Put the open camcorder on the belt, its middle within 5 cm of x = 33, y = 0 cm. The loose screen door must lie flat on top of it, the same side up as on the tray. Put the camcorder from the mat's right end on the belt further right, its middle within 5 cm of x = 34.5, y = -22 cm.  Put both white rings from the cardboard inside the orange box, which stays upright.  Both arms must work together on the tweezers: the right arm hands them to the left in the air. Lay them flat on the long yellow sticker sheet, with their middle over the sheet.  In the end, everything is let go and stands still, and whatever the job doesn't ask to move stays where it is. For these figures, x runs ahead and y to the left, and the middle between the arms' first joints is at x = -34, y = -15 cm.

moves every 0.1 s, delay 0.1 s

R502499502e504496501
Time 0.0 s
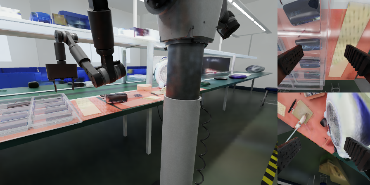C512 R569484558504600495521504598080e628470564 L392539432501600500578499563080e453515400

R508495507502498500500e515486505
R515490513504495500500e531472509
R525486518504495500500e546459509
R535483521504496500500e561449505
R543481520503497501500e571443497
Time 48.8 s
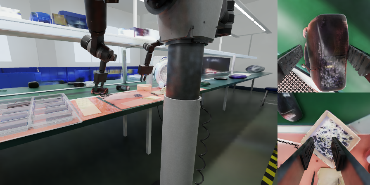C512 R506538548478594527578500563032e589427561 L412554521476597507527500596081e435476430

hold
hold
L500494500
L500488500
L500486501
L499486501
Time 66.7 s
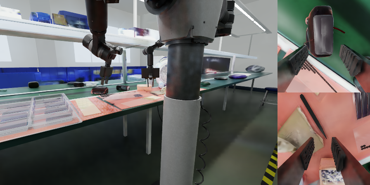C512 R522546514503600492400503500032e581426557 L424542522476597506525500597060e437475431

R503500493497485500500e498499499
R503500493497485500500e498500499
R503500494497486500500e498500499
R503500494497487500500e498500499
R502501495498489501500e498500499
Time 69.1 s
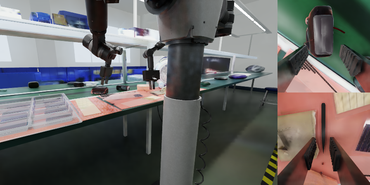C512 R525550507508599485412500453025e578428556 L424542522476597506525500597060e437475431

R500505500
R500503500
R500503500
R500503500
R500503499
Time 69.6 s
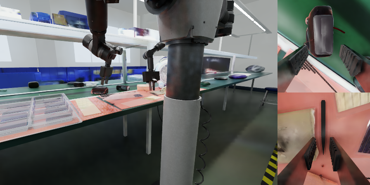C512 R525552507508599485412500453025e578430555 L424542522476597506525500597060e437475431

R500503499
R500503500
R500503500
R500502500
R500502500
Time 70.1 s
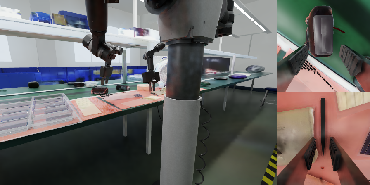C512 R525553507508599485412500453025e577431555 L424542522476597506525500597060e437475431

R500503500
R500503500
R500502500
R500502500
R500503500
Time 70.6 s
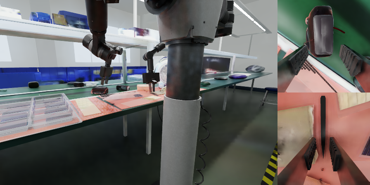C512 R525555507508599485412500453025e577432555 L424542522476597506525500597060e437475431

R500503499
hold
hold
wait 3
R500503500500500500494
R500505500500500500494
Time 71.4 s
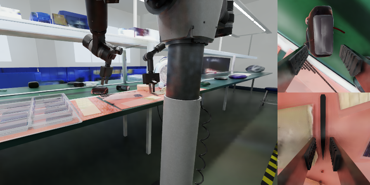C512 R525556507508599485412500453023e577432555 L424542522476597506525500597060e437475431

R500504500
R500503500
R500501500500500500480
R500500500500500500481
R500500500500500500494
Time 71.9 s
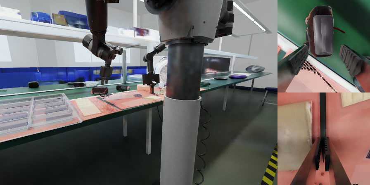C512 R525557507508599485412500453007e577433555 L424542522476597506525500597060e437475431

R500500499500500500494
R500500500500500500494
R500494500
R500488500
R499486500
R499486500
R500485501
R500485501
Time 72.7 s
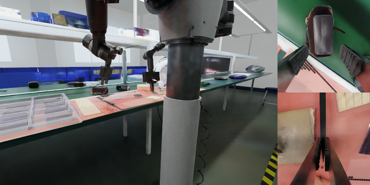C512 R525552507508599485412500452007e577430555 L424542522476597506525500597060e437475431

R499486501
R499489501
R499494500
hold
hold
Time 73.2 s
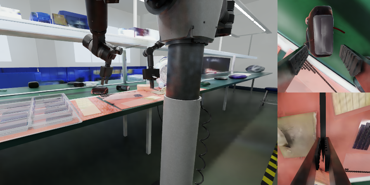C512 R524547507507599485412499452007e578426556 L424542522476597506525500597060e437475431

hold
R500501498e499502500
R499501493500501499494e498506499
R496502487500502499494e496512498
R493503480500503500494e494518497
R492503474500504500494e493523496
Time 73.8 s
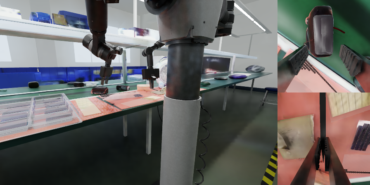C512 R523547504508599486411500455007e577429555 L424542522476597506525500597060e437475431

R489502468499506500494e491528494
R486501465499507500494e490532492
R483500464500509501494e490536490
R480498462500512502494e490539488
R477496462500514503494e491541485
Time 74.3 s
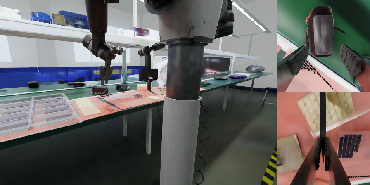C512 R516547489505599486405500469007e573445551 L424542522476597506525500597060e437475431

R474493464500517504494e491542483
R472490467499520504494e493544480
R471488472499522504494e494543478
R470487477498525504494e495543476
R471485481497527504494e497541475
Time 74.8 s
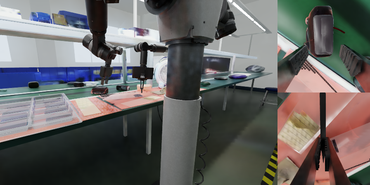C512 R501542475493599489400493507007e569466542 L424542522476597506525500597060e437475431

R473484489498530504494e498539474
R475484494497532503494e499538473
R479486499495532502494e500535473
R483488504495533501494e502533473
R488491509496532500494e502529474
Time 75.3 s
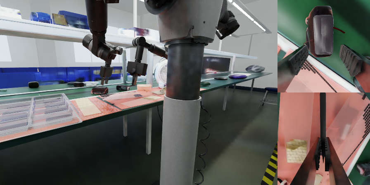C512 R488534474481598494423490563007e568485528 L424542522476597506525500597060e437475431

R492494510495531500494e503526476
R496496512495529499494e503523478
R499499512495525498494e503519480
R501500510496522498494e502515482
R502500509497518498494e501511486
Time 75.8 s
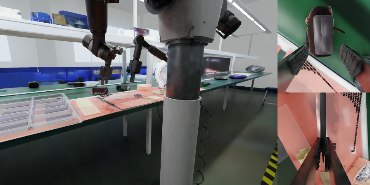C512 R485532482480598497468496595007e569497517 L424542522476597506525500597060e437475431

R502501506497513498494e501508489
R501501503499507499494e500505494
Re500502497
hold
hold
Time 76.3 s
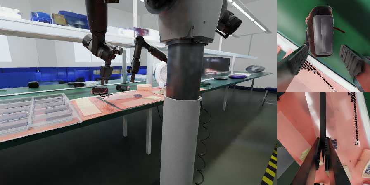C512 R485532484482598498484499599007e569500513 L424542522476597506525500597060e437476431

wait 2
L508503498501499498500e501506497
L529509492502495491500e504519492
L551515484502491482500e510534485
L562514479503488477500e516545478
L561511473503485474500e520551472
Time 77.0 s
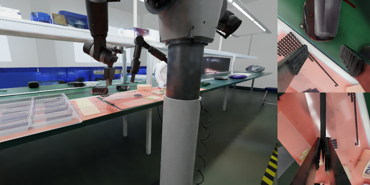C512 R485532484482598498484499599007e569500513 L441545516496600508511493599060e440487425

L552507468502483474500e523550468
L539503467501483477500e523545468
L525501471501486482500e520535473
L513501481500491490500e513521482
L505502492500496496500e505508493
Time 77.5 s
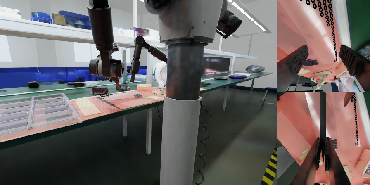C512 R485532484482598498484499599007e569500513 L459546502527595513482491598060e449505413

L501501498
hold
hold
hold
L504494496499500499500e499500500
L513478483498501495500e496502496
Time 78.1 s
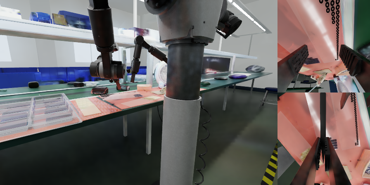C512 R485532484482598498484499599007e569500513 L460546501530594514480492598060e450508411

L520463468498502492500e493505492
L520457459498503492500e492507489
L516462459498504494500e493506490
L509476471499503497500e495504493
L503491488e498502497
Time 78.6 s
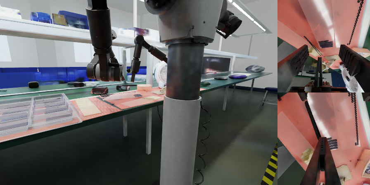C512 R486531484482598498483499599000e569500513 L470527483542590508484499599059e447510408

L500499498
hold
hold
hold
L494497501503502501500e492499498
L479489501511509502500e470496490
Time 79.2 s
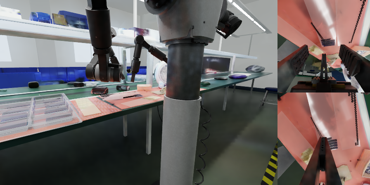C512 R486531484482598498483499599000e569500513 L470526481542590508485499599059e444510406

L464479500518516504500e447490481
L456473496521519506500e436484475
L459473493519517507500e441482474
L472482492511511505500e460486481
L486494495504504503500e483493492
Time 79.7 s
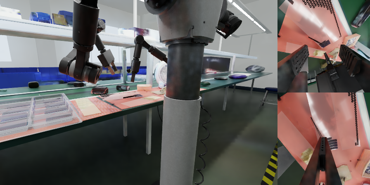C512 R486531484482598498483499599000e569500513 L454514480541588524515467593059e422505397

L495499499
hold
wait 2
R500504499500497499500e500500500
R499512496501489498500e499498501
R498522494502480497500e498496503
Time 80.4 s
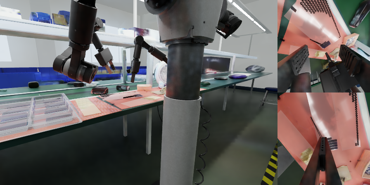C512 R485533483483598497479499598000e569500513 L452513480540588525518465592059e418503395

R500529494502475495500e497495504
R501530495502475495500e497494504
R501525497501479496500e497495503
R502516500501487497500e498497502
R501506500501496499500e499499501
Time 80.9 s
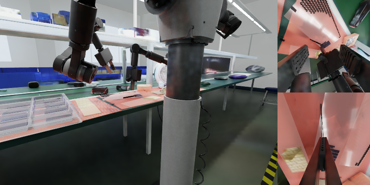C512 R485547481492600495441499581000e568498514 L452513480540588525518465592059e418503395

hold
hold
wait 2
R499506499500500500522
R498512497500500500522
R499512496500501500511
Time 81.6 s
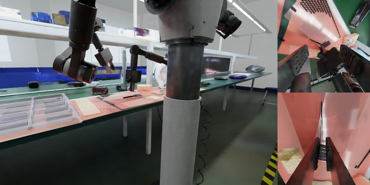C512 R485549481492600495440499580016e568498514 L452513480540588525518465592059e418503395

R500513498
R500514499
R501510500
R501508500
R500510500
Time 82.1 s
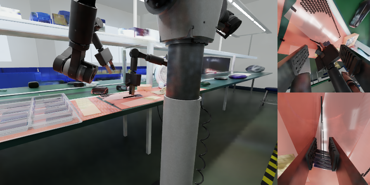C512 R484554480492600495440499580022e569500513 L452513480540588525518465592059e418503395

R501507499e500498503
R501504500e499497504
R500501501500500500494
R500500500500500500494
R500500500500500500489
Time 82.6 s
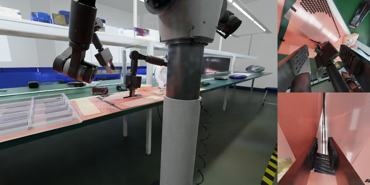C512 R485558479492600495439499580017e570500513 L452513480540588525518465592059e418503395

R500500500500500500490
R500500501500500500494
R500500500500500500495
hold
hold
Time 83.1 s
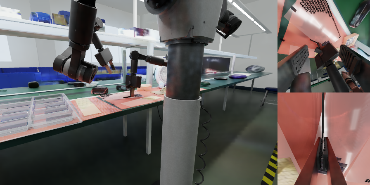C512 R485558479492600495439499580003e569500513 L452513480540588525518465592059e418503395

hold
R500494500500500500504
R500488500
R499486500
R499486500
R500486501
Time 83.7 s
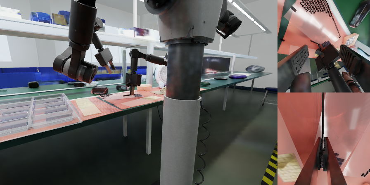C512 R485554480492600495440499580003e569499514 L452513480540588525518465592059e418503395

R499486500
R499486500
R499488500
R499494500e497494505
Re499496504
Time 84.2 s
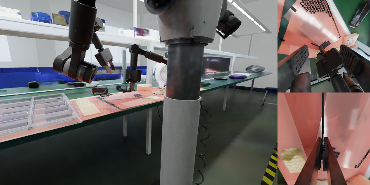C512 R485547479492600495440499580003e567496515 L452513480540588525518465592059e418503395

hold
hold
hold
R500499500497502499500e499500500
R497498497491507497500e499501497
R492495495482513494500e497502494
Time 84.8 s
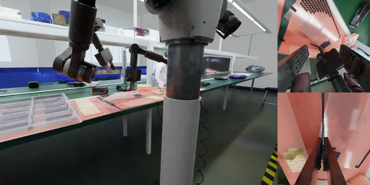C512 R484546479493599490443505582003e566496515 L452513480540588525518465592059e418503395

R488490493474518493500e496502493
R484485492469523492500e497503492
R481478493464524491500e496503491
R477472497461524491500e495503491
R476468502460524492500e495502492
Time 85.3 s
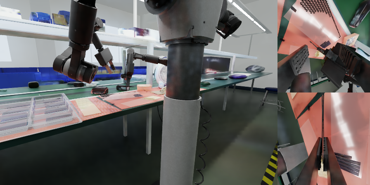C512 R476537475494581442477556580003e565497513 L452513480540588525518465592059e418503395

R477467508462522493500e497503493
R480471513467518495500e497502495
R484476513475514497500e498502497
R491487509486508498500e499502498
R497496504495503499500e500501499
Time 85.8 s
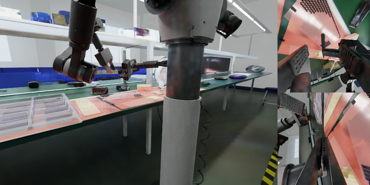C512 R466522480474538411505592538003e563498510 L452513480540588525518465592059e418503395

hold
hold
hold
hold
L502503502500500500468
L503507503500500500468
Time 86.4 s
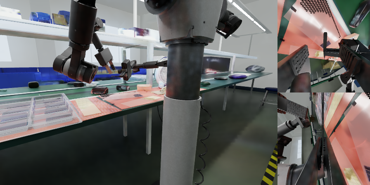C512 R466522480473535410506593535003e563498510 L452513480540588526518465592051e418503395

L503508503499501500484
L503507502
L503506503
L503506502
L503505501
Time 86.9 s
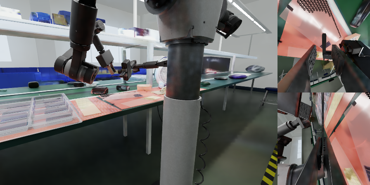C512 R466522480473535410506593535003e563498510 L453517481540588525519466592028e419504395

L502505502
L502505502500501500500
L502503501
L501503501
L501503501
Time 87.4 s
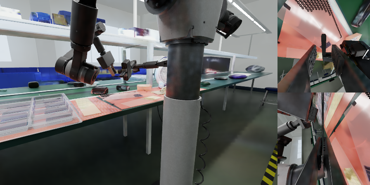C512 R466522480473535410506593535003e563498510 L454519482540588525519466592028e420505395

L502503500
L502503500
L501502501
L501502501
L501502500
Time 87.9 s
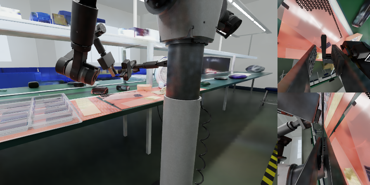C512 R466522480473535410506593535003e563498510 L455520483540588525519466592028e421505395

L501502500
L501502501
L501503501
L501502500e496499498
L501502500e496499498
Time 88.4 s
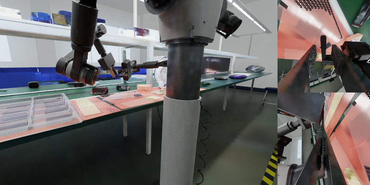C512 R466522480473535410506593535003e563498510 L456521483540588525520465592028e421506395

L500503500
L501502501
L501501500
L500501500500500500472
L500501500500500500472
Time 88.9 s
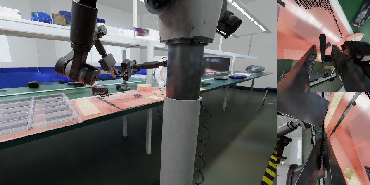C512 R466522480473535410506593535003e563498510 L456522483540588525520465592011e421506395

L500500499500500500488
L500500500500500500492
L500500500500500500492
L500500500500500500492
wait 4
R500500500500500500519
R500500500500500500519
R500500500500500500508
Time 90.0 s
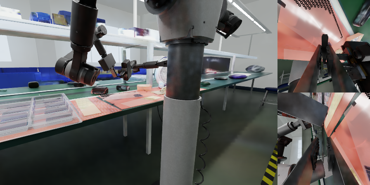C512 R466522481473535410506594535018e563498510 L456522483540588525520465592008e421506394

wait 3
R501498503
R502497507
R502498508
R502498507
R502498507
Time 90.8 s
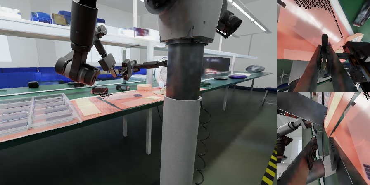C512 R466521482473535410506594535021e563497511 L456522483540588525520465592008e421506394

R501498506
R501498505
R501498505e504497509
R501498505e504497510
R502500505
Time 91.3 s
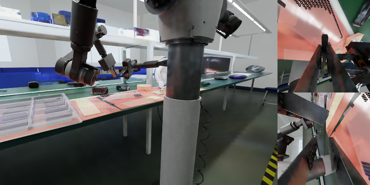C512 R467519485473534410506594534022e564496513 L456522483540588525520465592008e421506394

R501500504
R501499503
R501499503
R501499503
R501499503
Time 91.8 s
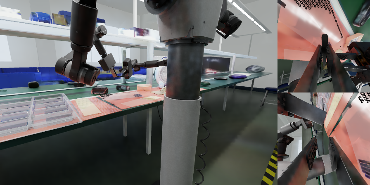C512 R468519487473535410506594535022e564496515 L456522483540588525520465592008e421506394

R501499502
R501499502
R500499502
R500500503
R501499503e503498507
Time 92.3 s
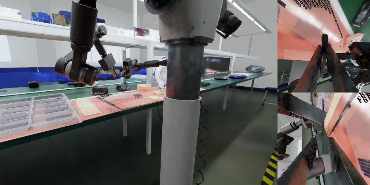C512 R468519488473535410506594535022e565495516 L456522483540588525520465592008e421506394

R501499502e503498507
R501500503
R501500503
hold
hold
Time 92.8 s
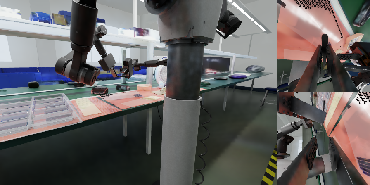C512 R468518489473535410506594534022e565495517 L456522483540588525520465592008e420505394

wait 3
L497504496499502502492e496499497
L486516485497508505492e484494491
L471530471494515508492e471488482
L456539458491519510492e460481474
L445541446488520510492e454475469
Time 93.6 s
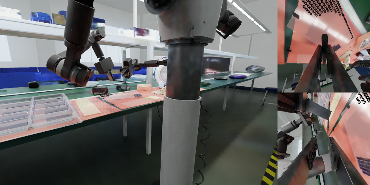C512 R468518489473535410506594534022e565495518 L449531475536592513538473588008e412502389

L436539437486520508492e453471465
L435533435486518506492e457469465
L440525438487514504492e464470467
L452515449490510502492e473475473
L469507468494505501492e484484483
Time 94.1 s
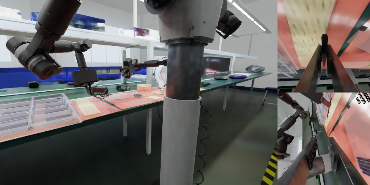C512 R468518489473535410506594534022e565495518 L420548444526595481569496573008e392489374

L487502487e494493493
L497501497
hold
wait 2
L501506500
L500512500
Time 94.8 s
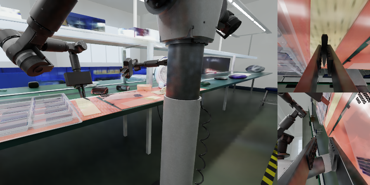C512 R468518489473535410506594534022e565495518 L414550438525594477571499571008e389485370

L500514500e511517500
L501511500e513519500
L504511501
L502511500
L501507499500500500514
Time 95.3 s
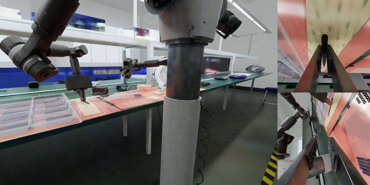C512 R468518489473535410506594534022e565495518 L414556438524594476571499571008e392491370

L500502499500500500514e504505500
L500500500500500500506e503504501
hold
hold
hold
